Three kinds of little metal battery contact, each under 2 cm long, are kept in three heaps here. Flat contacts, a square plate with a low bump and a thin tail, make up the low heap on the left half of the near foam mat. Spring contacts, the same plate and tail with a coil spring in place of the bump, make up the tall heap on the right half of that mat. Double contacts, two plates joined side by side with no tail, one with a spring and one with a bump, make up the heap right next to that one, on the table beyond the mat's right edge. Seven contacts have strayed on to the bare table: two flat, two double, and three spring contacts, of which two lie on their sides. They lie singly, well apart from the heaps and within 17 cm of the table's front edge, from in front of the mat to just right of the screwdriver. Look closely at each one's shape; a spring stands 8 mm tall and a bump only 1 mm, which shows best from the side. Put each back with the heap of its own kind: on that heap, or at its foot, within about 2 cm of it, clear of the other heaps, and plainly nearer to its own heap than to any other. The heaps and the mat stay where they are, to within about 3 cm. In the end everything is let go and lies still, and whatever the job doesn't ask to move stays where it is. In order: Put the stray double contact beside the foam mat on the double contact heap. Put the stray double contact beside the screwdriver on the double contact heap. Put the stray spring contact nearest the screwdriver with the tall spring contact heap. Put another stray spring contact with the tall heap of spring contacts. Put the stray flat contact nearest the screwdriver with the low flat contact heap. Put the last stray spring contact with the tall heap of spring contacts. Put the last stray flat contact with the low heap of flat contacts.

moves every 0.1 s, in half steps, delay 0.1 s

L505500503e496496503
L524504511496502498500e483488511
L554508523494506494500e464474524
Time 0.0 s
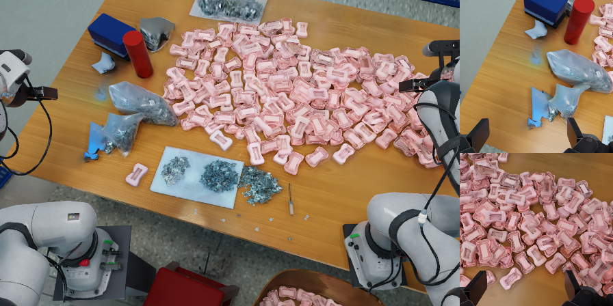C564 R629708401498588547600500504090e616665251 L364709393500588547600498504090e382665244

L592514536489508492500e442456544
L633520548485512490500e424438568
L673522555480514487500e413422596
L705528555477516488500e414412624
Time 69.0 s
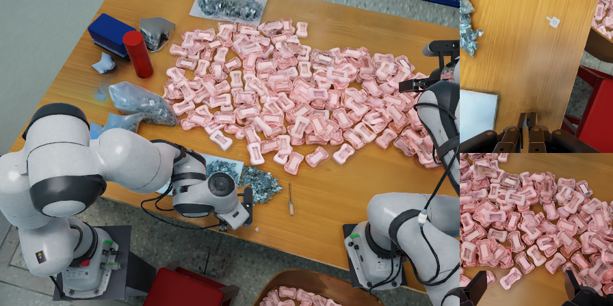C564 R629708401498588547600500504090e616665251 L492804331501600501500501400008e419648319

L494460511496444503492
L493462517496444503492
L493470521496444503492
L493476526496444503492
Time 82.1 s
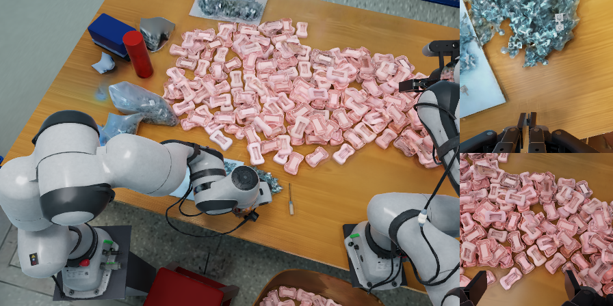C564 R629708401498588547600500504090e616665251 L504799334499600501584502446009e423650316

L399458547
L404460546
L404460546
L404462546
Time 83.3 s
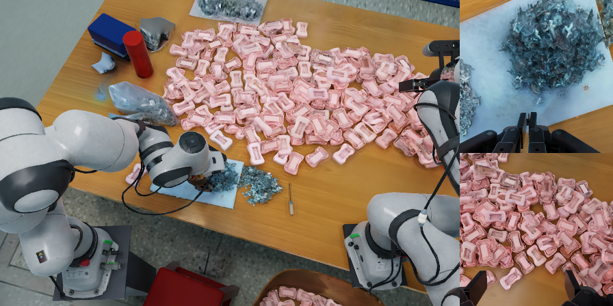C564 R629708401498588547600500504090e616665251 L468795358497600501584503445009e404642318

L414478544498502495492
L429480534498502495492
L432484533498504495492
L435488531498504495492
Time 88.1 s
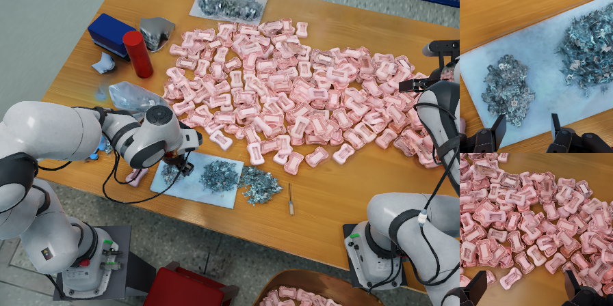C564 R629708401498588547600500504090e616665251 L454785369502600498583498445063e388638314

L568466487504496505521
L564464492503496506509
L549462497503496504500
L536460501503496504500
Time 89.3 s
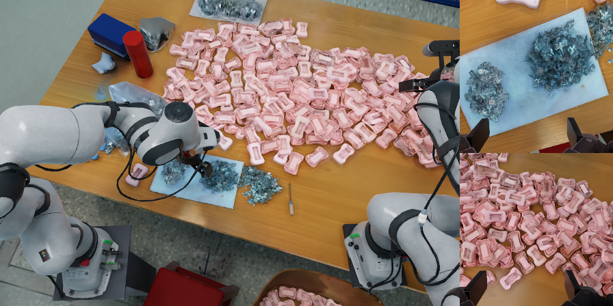C564 R629708401498588547600500504090e616665251 L467774365501600498584498446090e387638311

L501502507
L499504506
L499504506
L500504504
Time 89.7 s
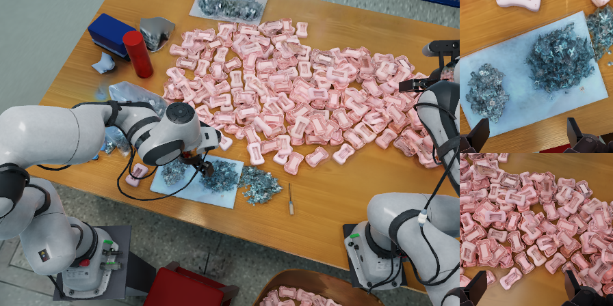C564 R629708401498588547600500504090e616665251 L467774365500600500584500446090e387638312

L501504503
L502504501
L502504501
L502504501
hold
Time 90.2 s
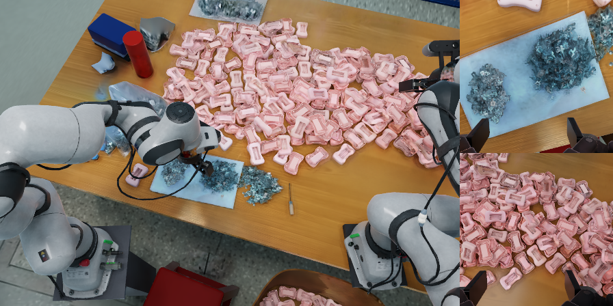C564 R629708401498588547600500504090e616665251 L467774365500600500584500446090e387638312

hold
hold
hold
hold
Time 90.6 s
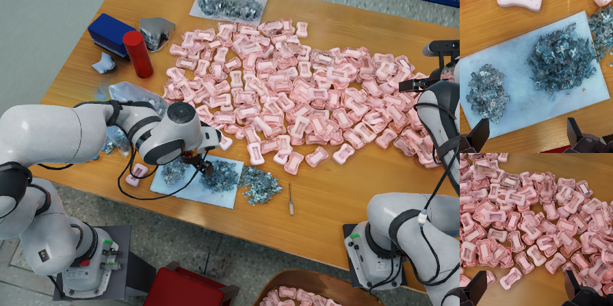C564 R629708401498588547600500504090e616665251 L467774366500600500584500446090e388638312

hold
hold
hold
hold
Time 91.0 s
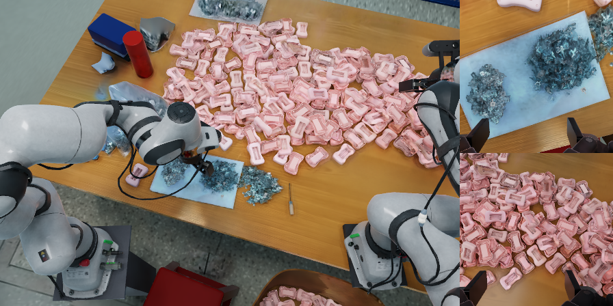C564 R629708401498588547600500504090e616665251 L467774366500600500584500446090e388638312

hold
hold
hold
hold
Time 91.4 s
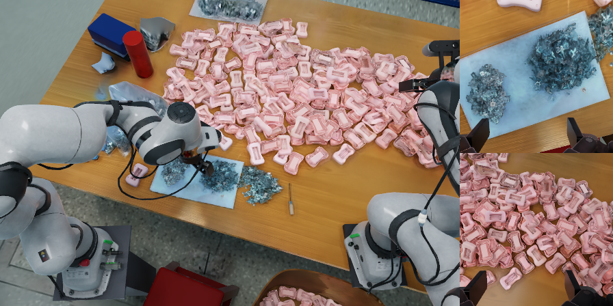C564 R629708401498588547600500504090e616665251 L467774366500600500584500446090e388638312

hold
hold
hold
hold
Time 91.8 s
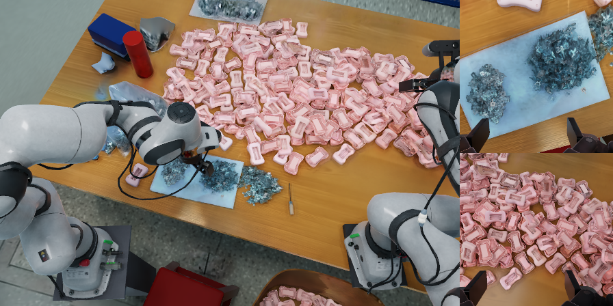C564 R629708401498588547600500504090e616665251 L467774366500600500584500446090e388638312

done
